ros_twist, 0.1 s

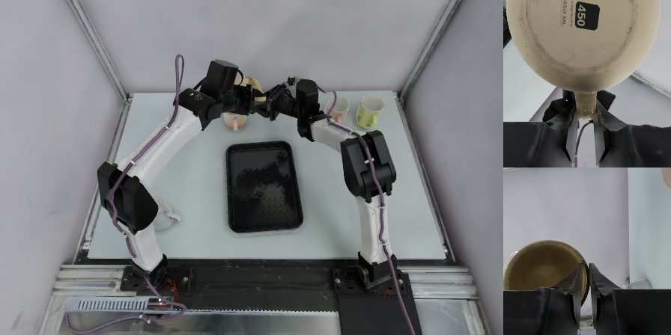R 499 37 231, 47 87 -10, -14 -4 -99, 9. L 433 4 314, 69 -42 -59, 60 -13 79, 15. Camera -178 4 947, 52 3 -86, 2 -100 -2

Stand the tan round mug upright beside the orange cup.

right_twist: {linear: {x: -0.020, y: 0.009, z: -0.017}, angular: {x: -0.02, y: 0.08, z: 0.08}}
right_gripper: {position: 0.000}
left_twist: {linear: {x: 0.022, y: -0.014, z: 0.054}, angular: {x: -0.11, y: -0.20, z: -0.01}}
left_gripper: {position: 0.048}
